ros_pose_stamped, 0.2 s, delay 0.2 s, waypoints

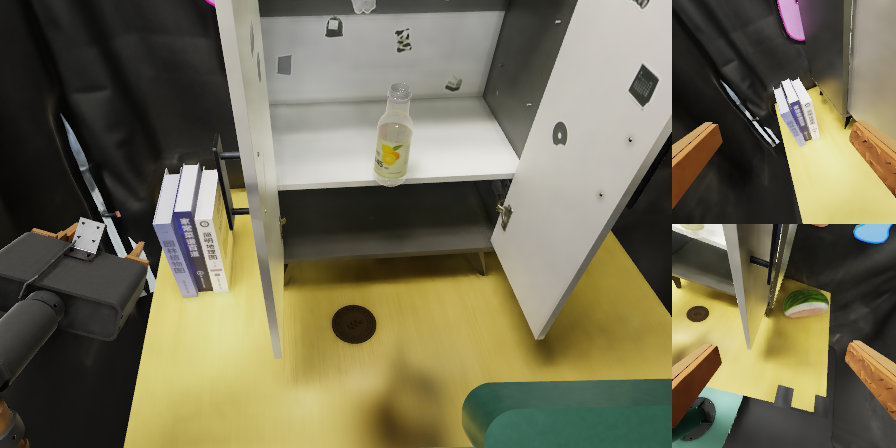R 285 -332 533, 75 11 -65, 31 -93 20, 72. L 353 438 472, 93 0 -37, -13 -94 -32, 72. Camera -65 163 927, 70 -3 -72, -3 -100 1
right_pose: {position: {x: 0.2854, y: -0.3322, z: 0.5332}, orientation: {x: 0.888, y: 0.186, z: 0.419, w: 0.027}}
right_gripper: {position: 0.0720}
left_pose: {position: {x: 0.3533, y: 0.4381, z: 0.4723}, orientation: {x: -0.815, y: 0.143, z: -0.552, w: 0.098}}
left_gripper: {position: 0.0720}

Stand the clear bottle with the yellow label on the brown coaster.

right_pose: {position: {x: 0.3387, y: -0.2238, z: 0.5332}, orientation: {x: 0.892, y: 0.182, z: 0.414, w: 0.007}}
left_pose: {position: {x: 0.3532, y: 0.4384, z: 0.4722}, orientation: {x: -0.815, y: 0.143, z: -0.552, w: 0.099}}
